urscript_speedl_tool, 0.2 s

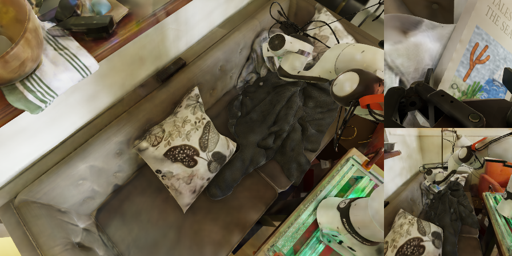R 515 928 847, 48 71 52, 70 3 -71, 87. Camera 1122, 0 92 39, 100 0 0

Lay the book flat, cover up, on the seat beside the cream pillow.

speedl(in_tool([0.000, 0.000, 0.000, 0.00, 0.00, 0.00]), a=5)
rq_move(0)
